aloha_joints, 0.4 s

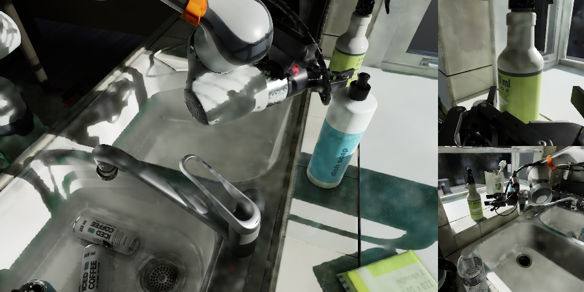R joints -9 30 18 -96 116 133 40, 804 218 186, 65 76 -3, 76 -65 -2, 88. Camera 744 -413 515, -21 67 -71, 95 31 1
[-0.157, 0.520, 0.313, -1.680, 2.019, 2.319, 0.699, 1.00]

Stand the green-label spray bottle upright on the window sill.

[-0.195, 0.408, 0.316, -1.783, 2.007, 2.271, 0.718, 1.00]
